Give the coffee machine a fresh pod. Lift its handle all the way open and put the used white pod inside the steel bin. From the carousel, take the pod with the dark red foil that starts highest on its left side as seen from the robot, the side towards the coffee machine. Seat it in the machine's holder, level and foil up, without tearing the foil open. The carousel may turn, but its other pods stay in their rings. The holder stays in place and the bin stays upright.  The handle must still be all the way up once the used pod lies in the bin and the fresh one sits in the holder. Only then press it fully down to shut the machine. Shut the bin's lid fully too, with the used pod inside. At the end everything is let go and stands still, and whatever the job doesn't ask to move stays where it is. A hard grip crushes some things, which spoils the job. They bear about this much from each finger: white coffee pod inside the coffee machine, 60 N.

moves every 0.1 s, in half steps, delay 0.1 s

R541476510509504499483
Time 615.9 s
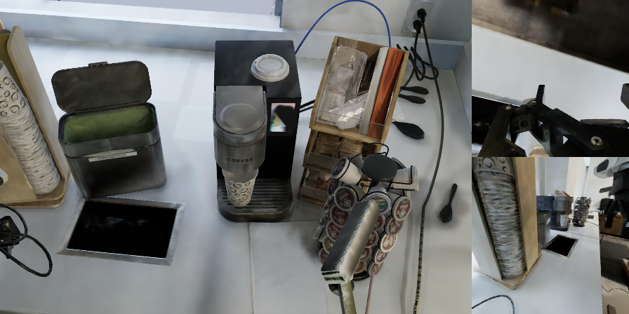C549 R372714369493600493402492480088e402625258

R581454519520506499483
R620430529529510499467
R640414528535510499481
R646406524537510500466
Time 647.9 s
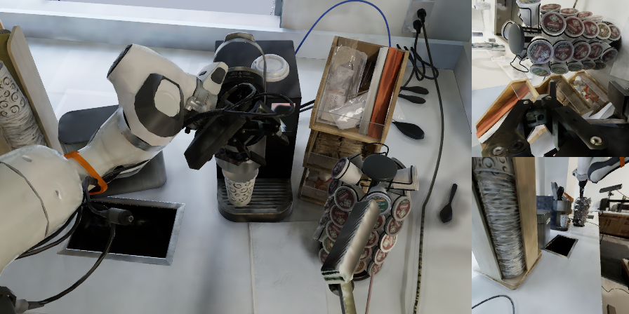C549 R520677406579562499439578486063e414626302

R605496495493508474500
R584492499496506477500
R555488503499504482500
R533486504500502485500
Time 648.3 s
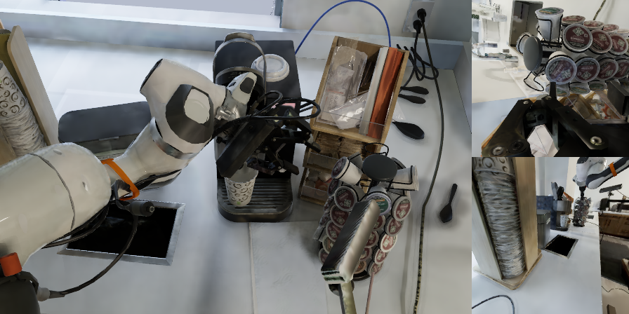C549 R534679404583555493445582484063e417628308

R520484504501502487500
R516484504503502488500
R514486501502502490500
R514486501502502490500
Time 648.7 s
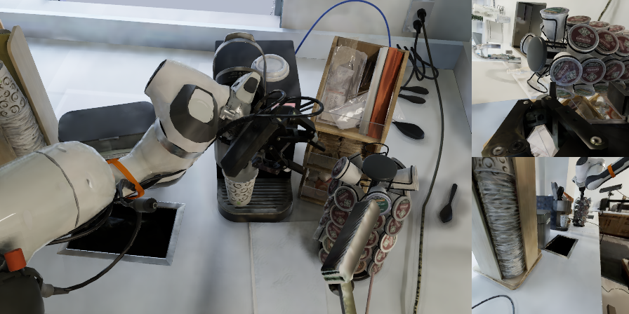C549 R536678404584553492446583484063e417629310

R513492501501500492500
R508496501
R503498503
hold
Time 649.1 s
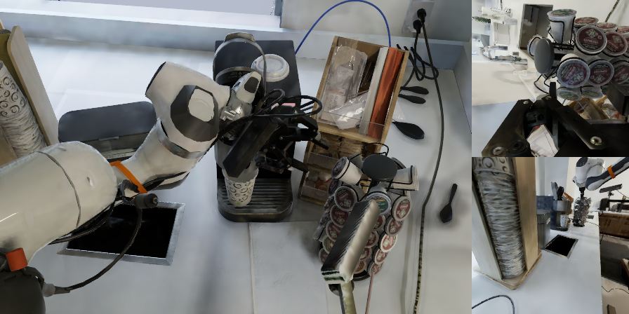C549 R537677404586550492450585484063e417629310

hold
hold
hold
hold
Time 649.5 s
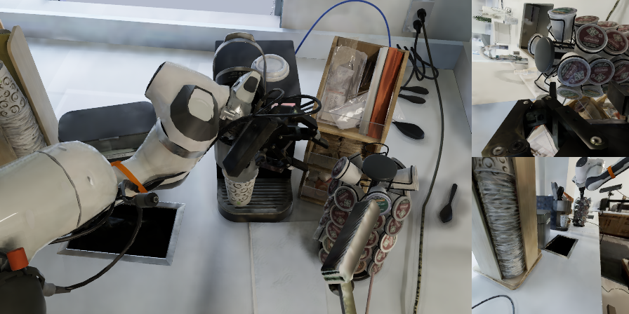C549 R537677405587550493450585484063e418629310

hold
R519510497
R534518496498502499500
R543524496
R537522500
R533518503
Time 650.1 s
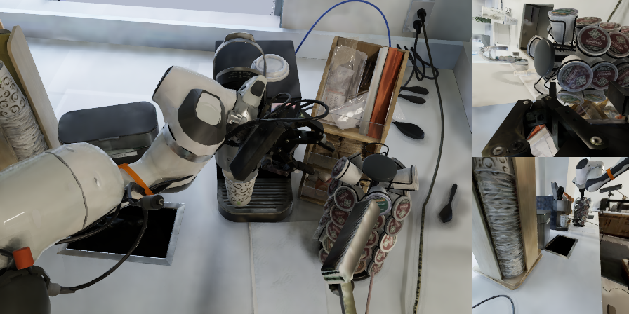C549 R541679404587549492450585484063e419630312

R527512502
R523510501
R522508498497502501500
R518506499
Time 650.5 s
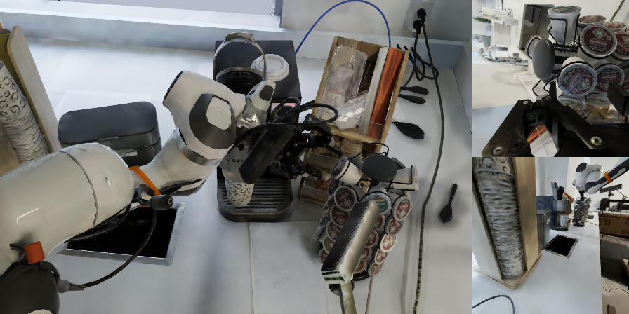C549 R545682404587549492450585484063e420632314

R516506498
R516508498
R517510496
R514508497
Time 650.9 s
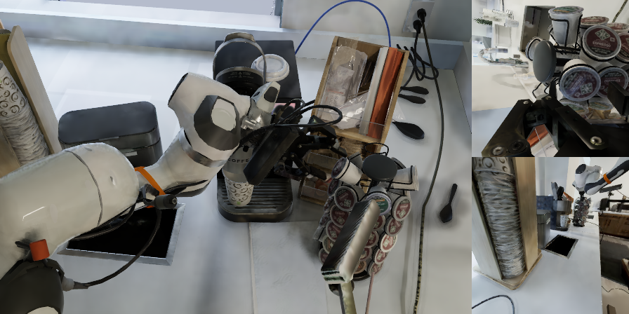C549 R547683404587548491451586484063e421632315

R510504497
R504502500
hold
hold
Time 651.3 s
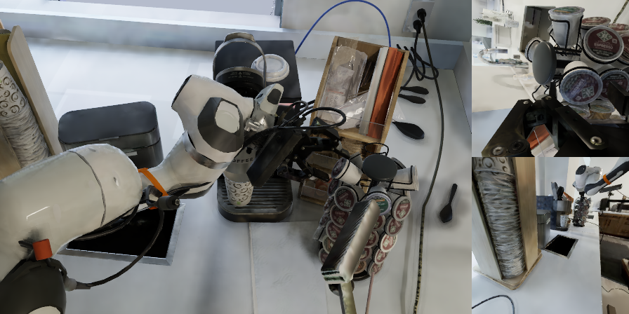C549 R548683403587548491451586484063e422633316

hold
hold
hold
R497502501
R497502503
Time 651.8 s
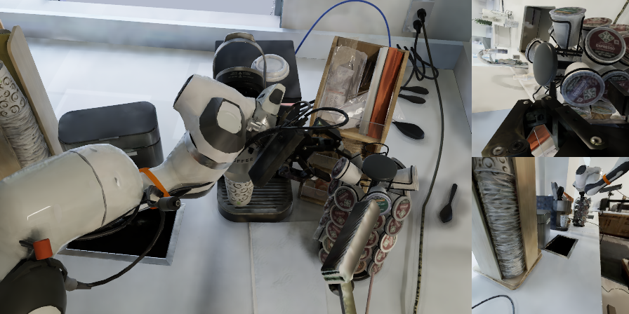C549 R549683403587549491450585484063e422633316

hold
hold
hold
hold
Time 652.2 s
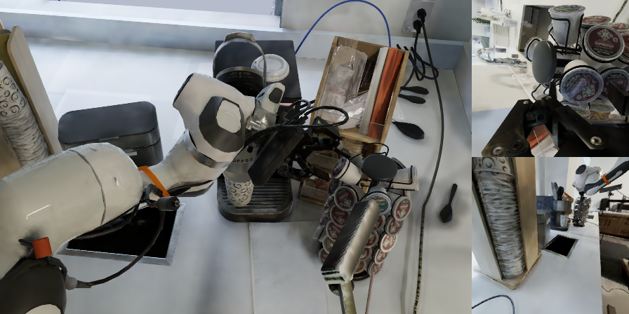C549 R549683404586549491450585483063e422633316

hold
R499500497500500500460
R499500497500500500460
R499500497500500500460
R499500497500500500460
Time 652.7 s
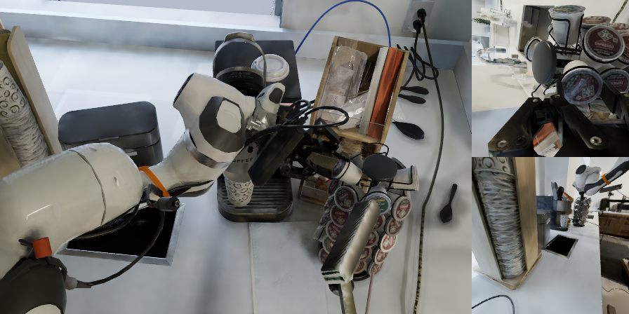C549 R549683403587549491450585483048e422633316

R499500497500500500460
R499500497500500500460
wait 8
R491494501
R484490502
R469480507
R455472510
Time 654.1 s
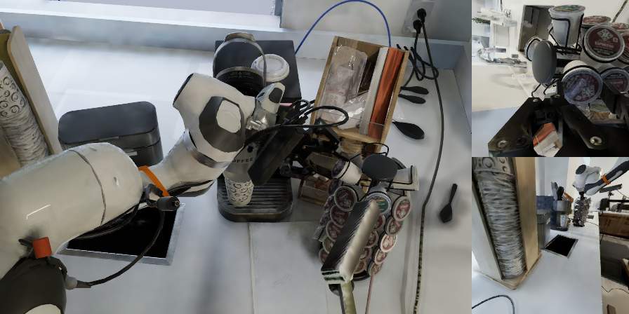C549 R548683404587549491450585483048e421633316

R440464515
R429460515
R420456517
R415454520
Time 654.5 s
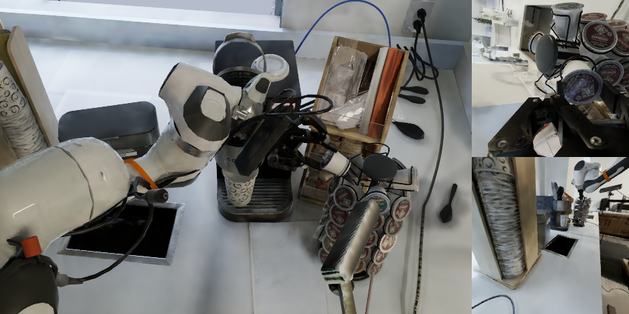C549 R541679407587549490450585483048e419632315

R420464522506500513490
R428474523510498523490
R440482526514498536490
R449484529515498543490
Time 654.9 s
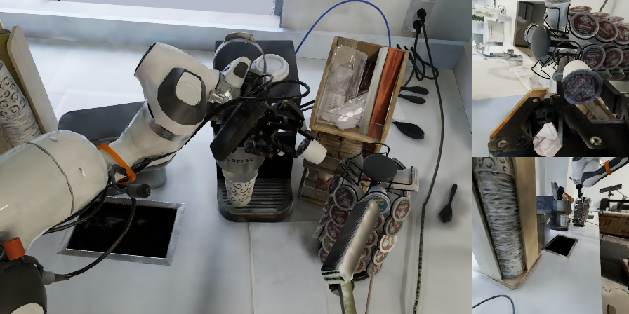C549 R530675411583556493444582486048e416630313

R454484535516500545490
R456486540517500548490
R460488546517500548490
R463492550518500546490
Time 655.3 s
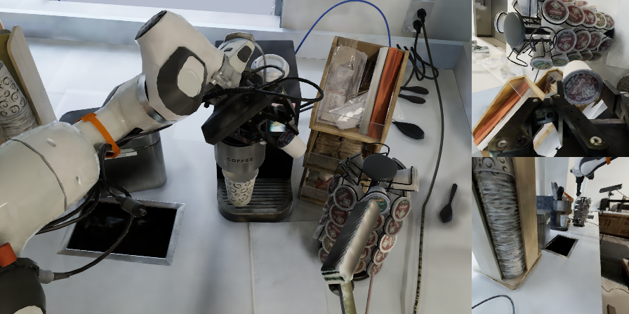C549 R521673414566575499425566492048e417630312

R468496554516500545490
R468498554516498545490
R469498556516498547490
R470498555516498547490
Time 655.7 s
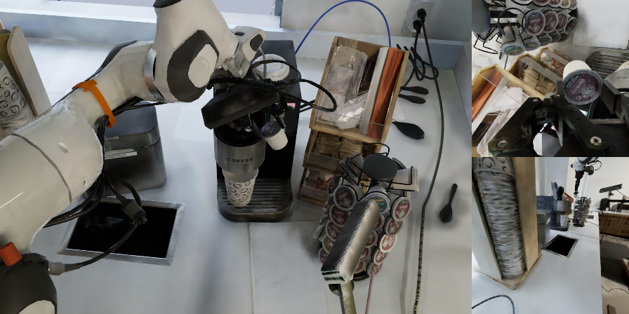C549 R513672420545589508411545497048e419632316

R466500558516500547490
R465502561517500548490
R465508561515500538490
R471512555510500528490
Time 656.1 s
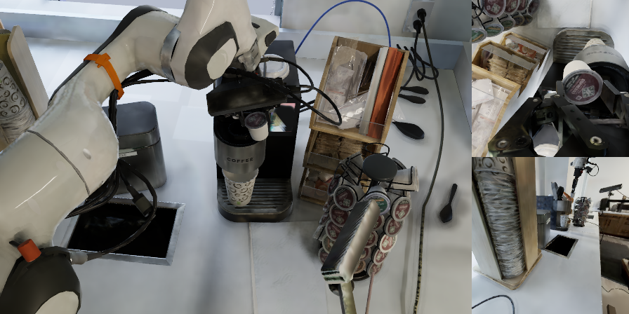C549 R505672427518597518402519499048e425637322

R477514547507500520490
R480512539504500517490
R483508532505500515490
R488506525504502512490
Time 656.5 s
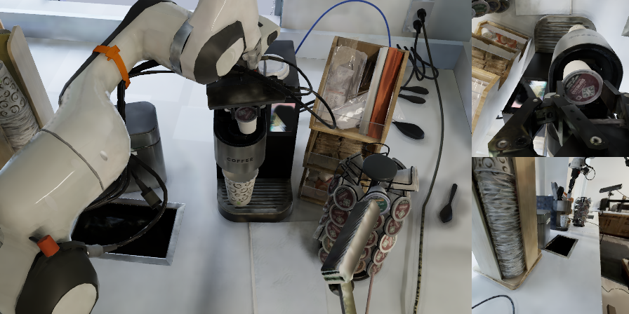C549 R501674433510597520401511498048e428641325

R491506522504502510490
R492506520504504510490
R491506518504504510490
R491506516504504510490
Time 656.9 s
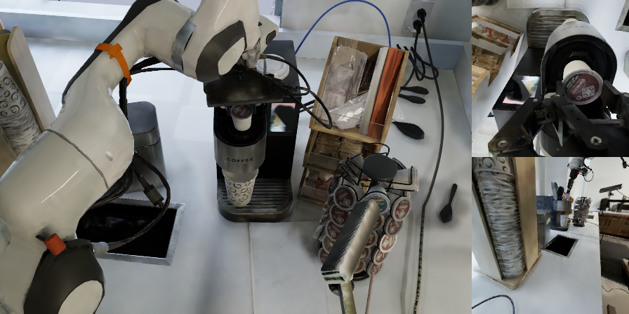C549 R499675435507597522400508497048e429642327

R495504513503504510490
R498504510501506507490
R503502508501506507490
R503502508500506504490
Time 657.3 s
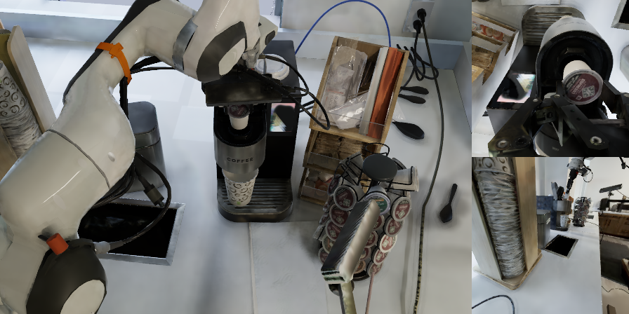C549 R498675436505597523400506497048e429643327

R504502506500506504490
R502504505500506504490
R504504506500506504490
R503502503
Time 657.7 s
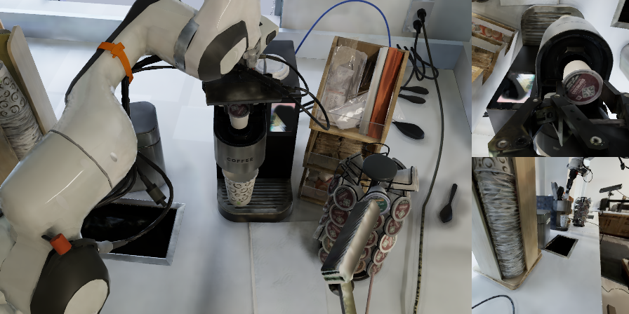C549 R498675437504597523400505498048e430644328

hold
hold
hold
hold
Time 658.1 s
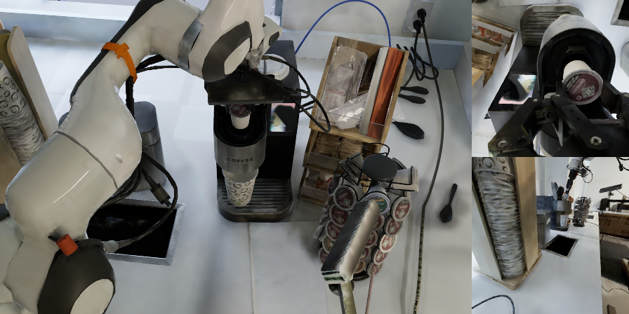C549 R499675437503597523400503500048e431645329

hold
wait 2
R499518504497500503490
R499534508495498507490
R503544510493500506490
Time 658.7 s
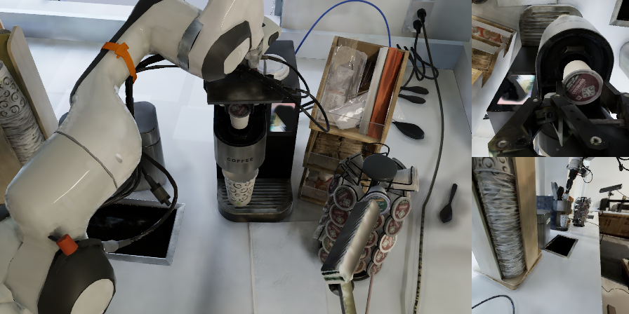C549 R498676437502598522400502500048e431646330

R506548511493500506490
R509544510494500504490
R507536509495500502490
R506524507
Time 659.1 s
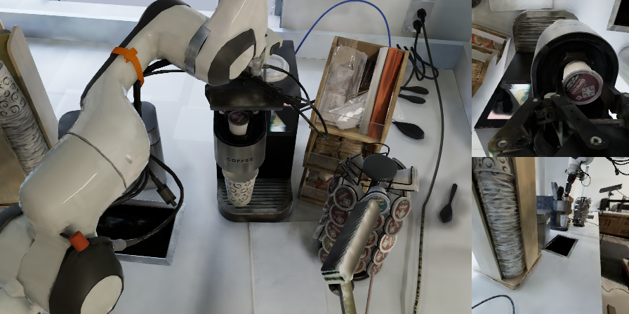C549 R498683438499598518400499499048e433649332

R505518504
R504514501
R504512501
R504516501
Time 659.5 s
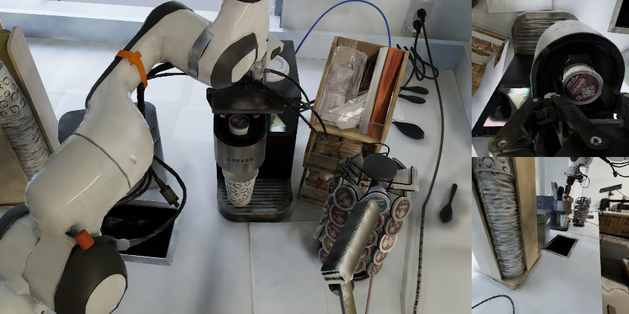C549 R498686439498599517400499499048e434651333

R504522501
R504522501
R503520499
R501512498
